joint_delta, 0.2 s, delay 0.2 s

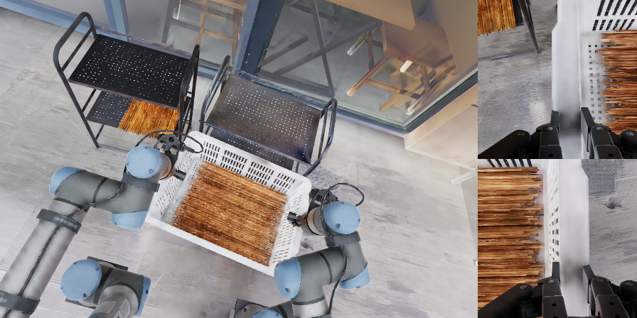R joints -62 -54 -115 -91 83 34, 324 -315 650, 21 -3 -98, -11 -99 1, 22. L joints -90 -60 -118 -67 88 5, 379 158 648, 40 -5 -91, -12 -99 0, 22. Camera 3 3 1496, 51 -6 -86, 23 -95 20

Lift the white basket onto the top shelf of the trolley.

R437424710375515417478 L453463695344529434478
